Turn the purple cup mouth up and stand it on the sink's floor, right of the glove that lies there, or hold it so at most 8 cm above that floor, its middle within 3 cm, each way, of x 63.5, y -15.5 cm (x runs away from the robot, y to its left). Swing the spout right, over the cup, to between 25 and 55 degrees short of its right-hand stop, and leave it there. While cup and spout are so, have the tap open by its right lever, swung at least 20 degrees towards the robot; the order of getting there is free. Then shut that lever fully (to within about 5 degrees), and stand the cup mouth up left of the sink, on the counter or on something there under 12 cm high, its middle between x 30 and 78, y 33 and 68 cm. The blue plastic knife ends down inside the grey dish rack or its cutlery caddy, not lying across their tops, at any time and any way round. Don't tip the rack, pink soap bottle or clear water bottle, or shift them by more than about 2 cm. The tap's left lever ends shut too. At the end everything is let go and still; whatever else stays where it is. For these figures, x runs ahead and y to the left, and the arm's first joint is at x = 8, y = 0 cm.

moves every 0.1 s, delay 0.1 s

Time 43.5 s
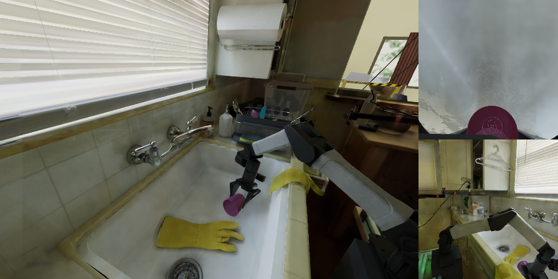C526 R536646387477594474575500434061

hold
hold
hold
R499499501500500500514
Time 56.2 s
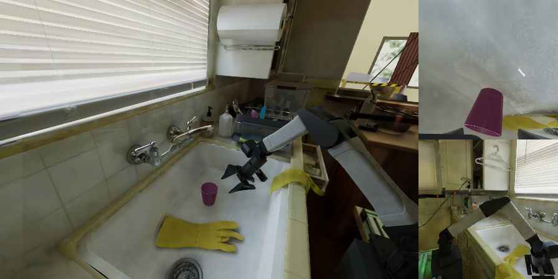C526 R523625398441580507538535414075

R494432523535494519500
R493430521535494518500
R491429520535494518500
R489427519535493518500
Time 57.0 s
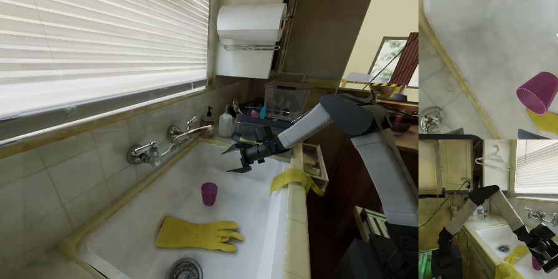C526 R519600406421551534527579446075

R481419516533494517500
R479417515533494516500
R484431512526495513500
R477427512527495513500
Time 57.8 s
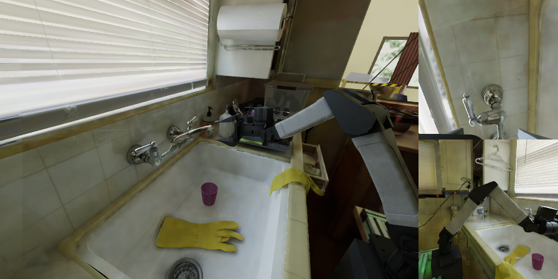C526 R506565416410510542507599490075

R477488508507499502500
R485496507504500501500
R487496507503500500500
R488494506
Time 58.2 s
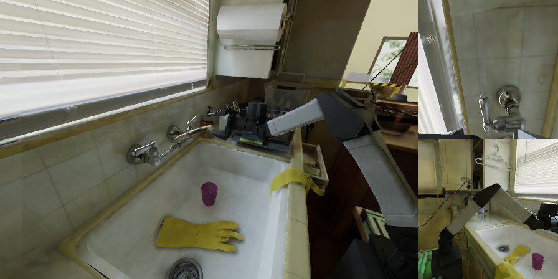C526 R500563417409506540504600494075

R487493506
R487495504
R488497503
R488499504
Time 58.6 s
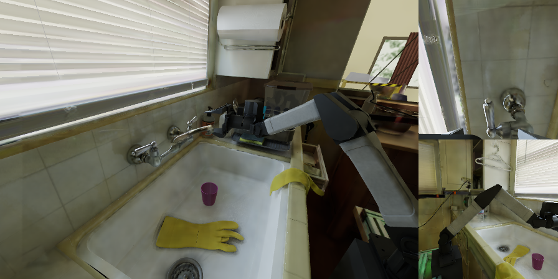C526 R496561418408505540504600496075

R489500504
R491500504
R494499503
R496499502
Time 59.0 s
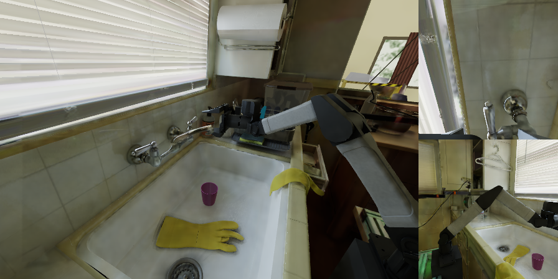C526 R494561419408505540504600495075

R497499502
R497499502
R497498501
R497498501
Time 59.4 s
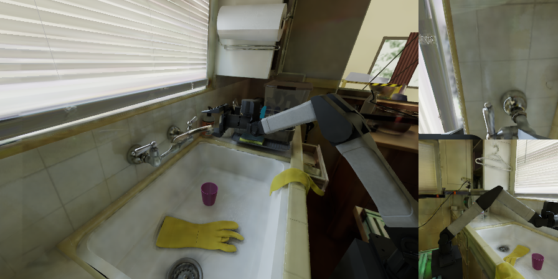C526 R494561419409506540504600496075

R498499500
hold
hold
hold
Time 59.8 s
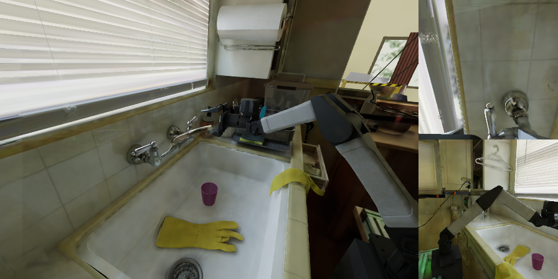C526 R493561419409505540505600497075

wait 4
R494502503
R488503505
R482503507
R480504505
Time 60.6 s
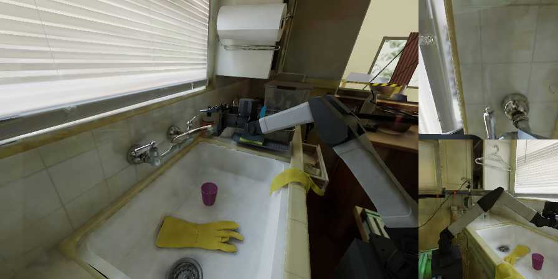C526 R491561421409505541504600498075

R481501505
R484499506
R491498505499501500495
R497500503499501500495
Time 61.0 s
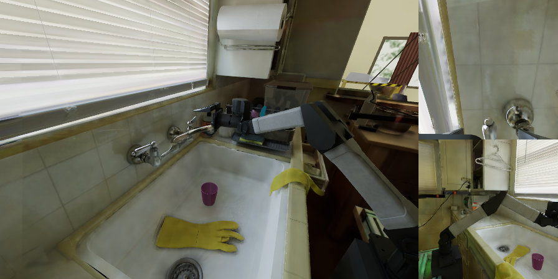C526 R485561423409504540504600498071

R500502501499501499490
R500502501499501499490
R500502500499500500490
R500501500499500500490
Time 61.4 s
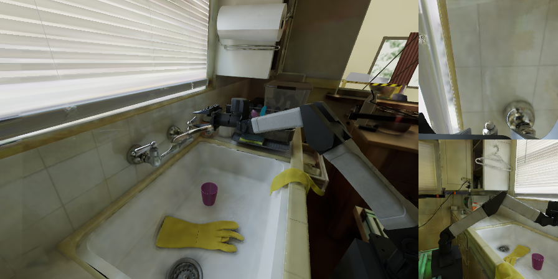C526 R485561423409505541504600497057

R500500500500500500490
R500500500500500500490
R500500500500500500490
R500500500500500500490
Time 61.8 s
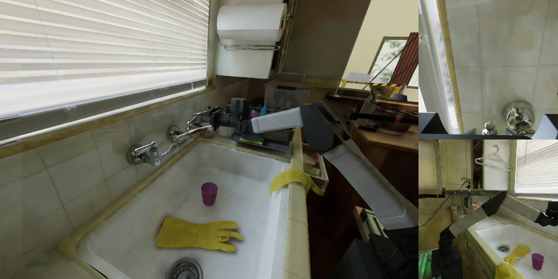C526 R485561423409505541504600497027

R500500500500500500490
R500500500500500500490
R500501500499500500491
R500501500500500500490
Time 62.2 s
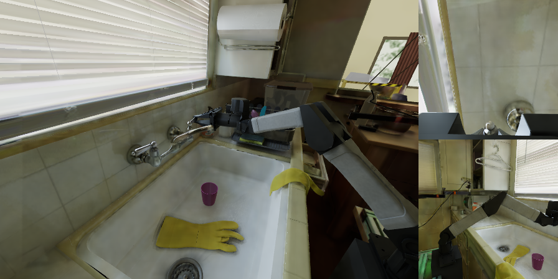C526 R485561423409505541504600497018

R500501500500500500491
R500502500500500500492
R500502500499500500495
R500502500499500500505
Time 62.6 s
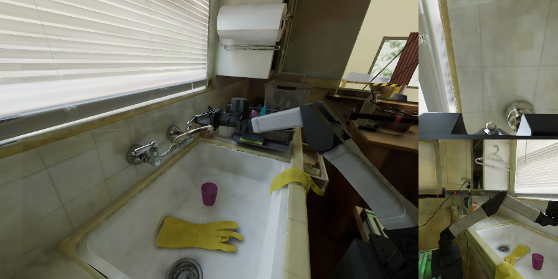C526 R485561423409505541504600498017

R505502496
R510502492
R510502492
R512502490
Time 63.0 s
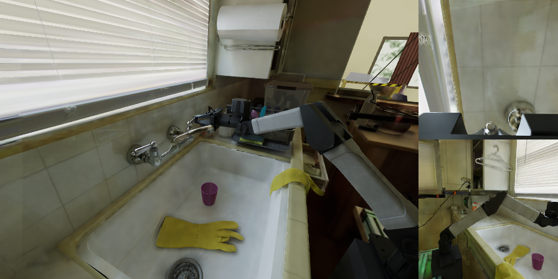C526 R486561423410502543502600499017

R511502487497498497500
R512502485497497497500
R510502486497496497500
R509502485497496497500
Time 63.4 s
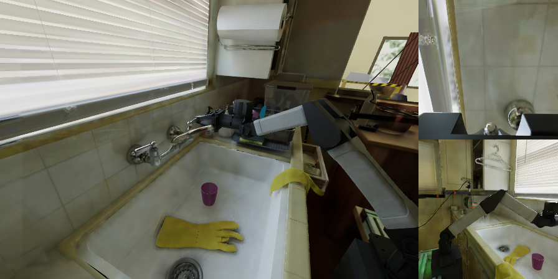C526 R488561422411502545502600500017

R509502484497496497500
R510502483497496497500
R509502482497496497500
R507502485497496497500
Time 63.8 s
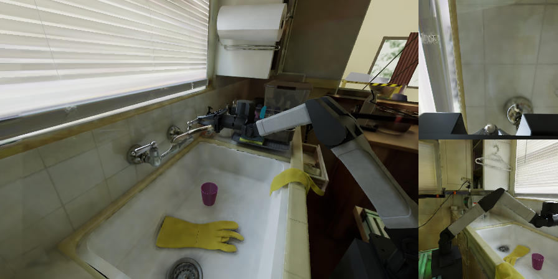C526 R490561420411502545502600500017

R505502487497496497500
R505502490497496497500
R504502490497496497500
R504502490497496497500
R504502489497495497500
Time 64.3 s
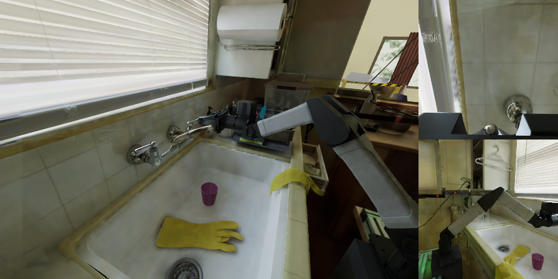C526 R490561419411502545502600500017

R503502490497496497500
R501502492497496498500
R501502495498498498500
R499502497
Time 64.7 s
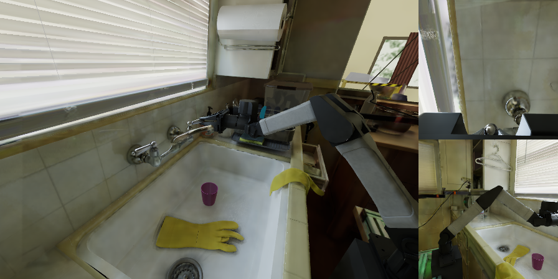C526 R492561417409504542504600498017

R499502498
R498502498
R498502499
R499502499
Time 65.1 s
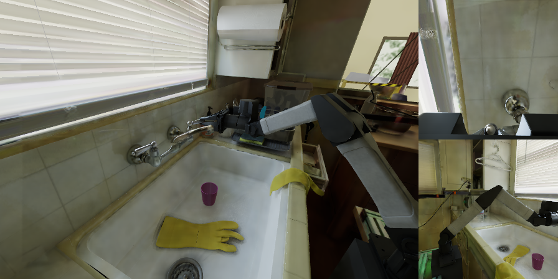C526 R492561417409505542504600497017

R499502499
R499501499
R499501499
R499502499
R499501499
R499501499
R499501499
R495501504
R490501509
R486501513
R483501515
R485501512
R486501510
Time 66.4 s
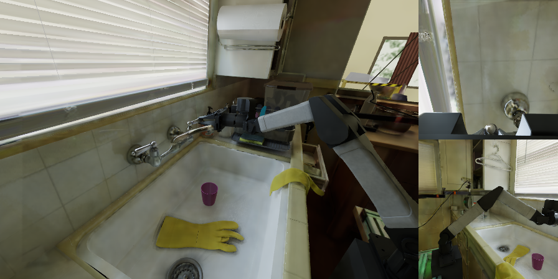C526 R489561420409508541507600497017

R486501510
R485501510501501503500
R487501508501501503500
R487501508501501503500
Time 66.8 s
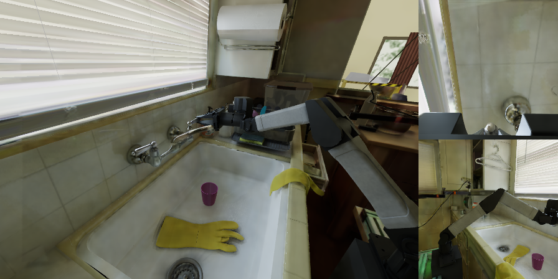C526 R487561422409508541507600497017

R486501508501501503500
R484501509501501503500
R486501508501502504500
R488501507502502504500
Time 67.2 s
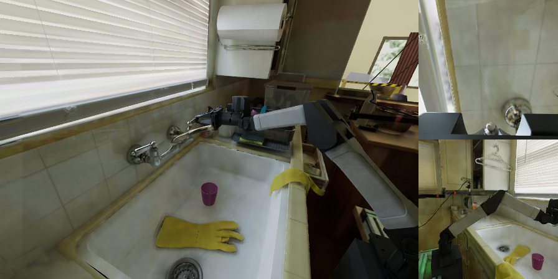C526 R486561423408509539508600496017

R490501506502503504500
R490501506502503504500
R490501506502503504500
R490501506502503504500
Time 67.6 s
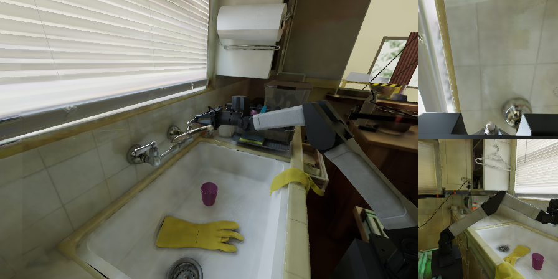C526 R485561423408509539508600496017

R491501505502503504500
R494501504501503503500
R494501503501503502500
R494501503500504502500
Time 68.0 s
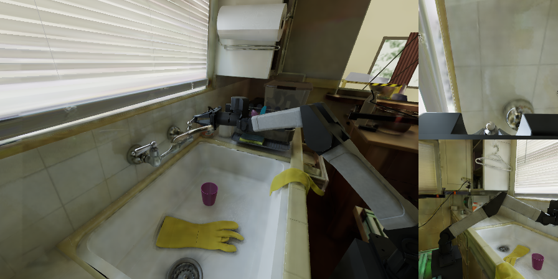C526 R485561423408507538506600497017

R494501503500504502500
R494501504500504502500
R494501503500504502500
R494501503500504502500
R494501504500504502500
R494501503500504502500
R494501503500504502500
R494501503500504502540
R495501504500504502540
R497499504501503502540
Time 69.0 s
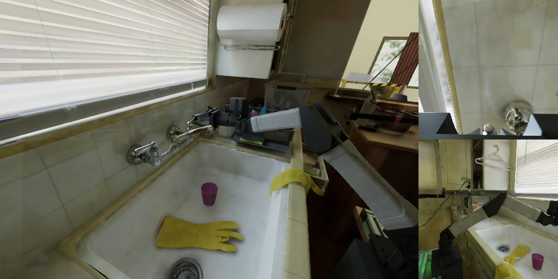C526 R480565420408509538507600494057

R507489509504502502525
R516480516505503503510
R515480514505503503500
R510481509505501502500
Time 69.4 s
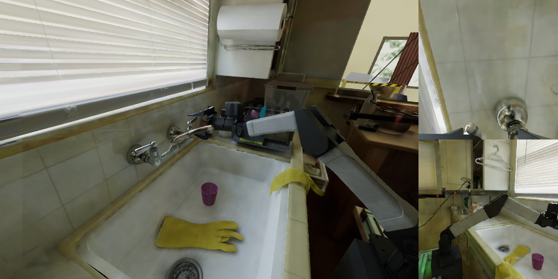C526 R482566423409508541506600494075

R503483501504500502500
R498485495503498501500
R496488493
R496490493
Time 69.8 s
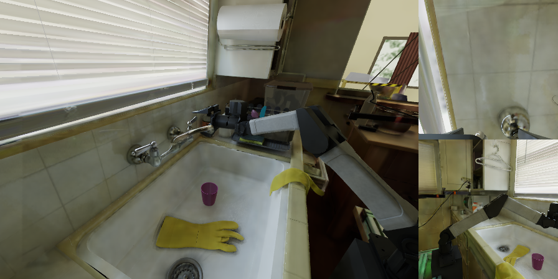C526 R484564425410506543505600495075

R505488490
R514488488
R524489486
R528489487
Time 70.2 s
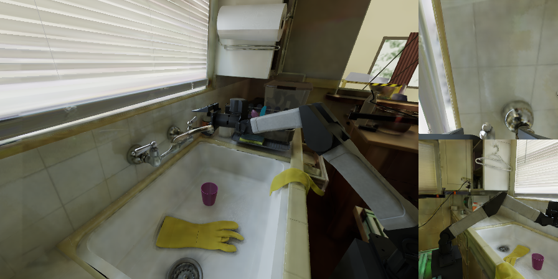C526 R485561421409507541505600496075

R537493489
R545497492502501500500
R544501494
R540507494505501495500
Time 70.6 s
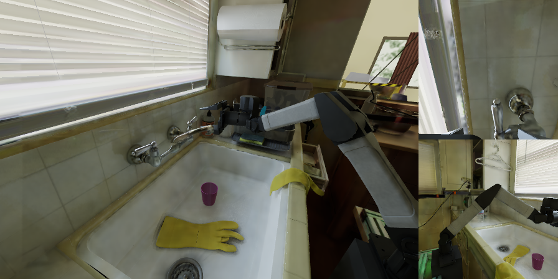C526 R496558417409506541505600496075

R535511491508500491500
R535519486511500485500
R536525484514500481500
R537533484514500477500
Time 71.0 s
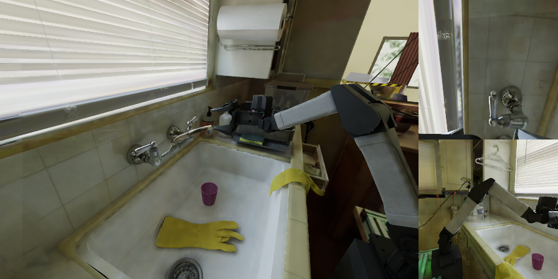C526 R507558414410510543515599508075

R536539485514500476500
R532547483514501474500
R528554482513502474500
R522558480513502473500
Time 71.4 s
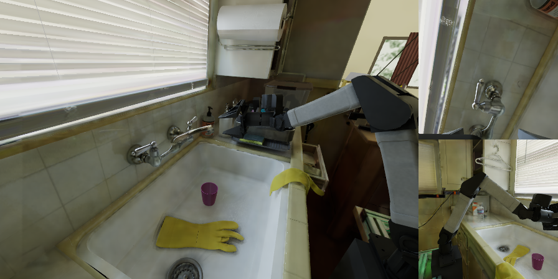C526 R516565409413520545534590526075

R517560480514503473500
R511559477514503474500
R507558476514503474500
R507544485511503480500
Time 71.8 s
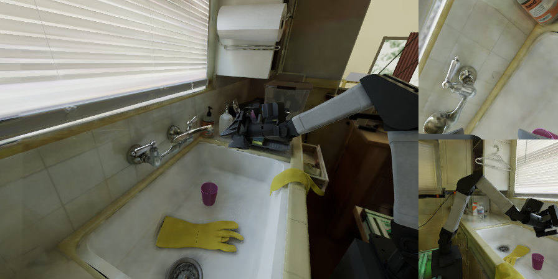C526 R518580401419533549554575538075

R509541488512504481500
R510540488514504481500
R511535490511504484500
R509538487512504483500
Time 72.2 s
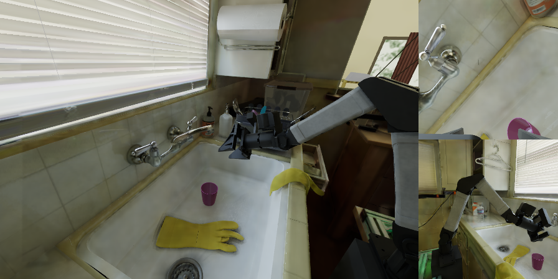C526 R518591395426541553566560546075

R508539487514504482500
R509535490512504485500
R509539488512504483500
R510543488513504482500
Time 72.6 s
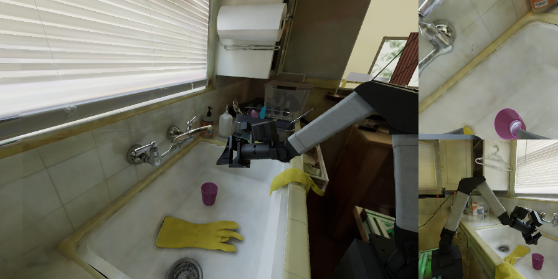C526 R517597389431543558572544553075

R512542491510505484500
R512553488509504482500
R513560489509505481500
R514563488509505481500
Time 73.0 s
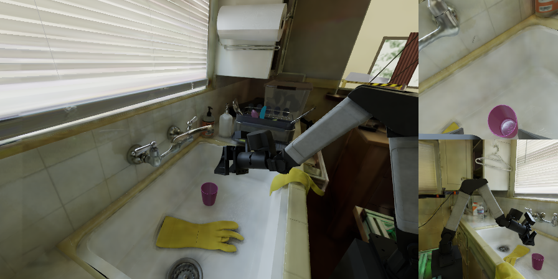C526 R516604386437542565577528557075

R512565488507504482500
R512559491507504485500
R512551497506505487500
R512543498506505489500
